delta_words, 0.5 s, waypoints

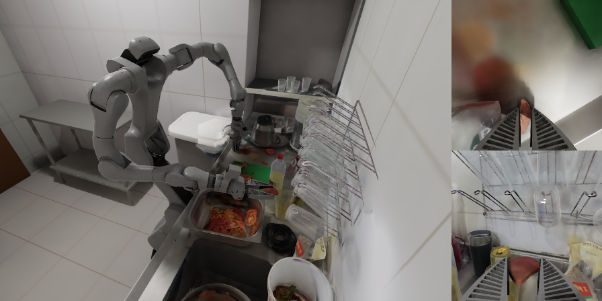R 188 667 666, 98 19 -4, -4 -1 -100, 45. L 69 863 1275, -1 100 2, -79 0 -61, 16. Camera 878, 0 56 83, 100 0 0

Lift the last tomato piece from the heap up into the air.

R right 8 down 1 near 80 cw 7 close 4 L right 11 up 64 near 14 tipaway 0 close 1
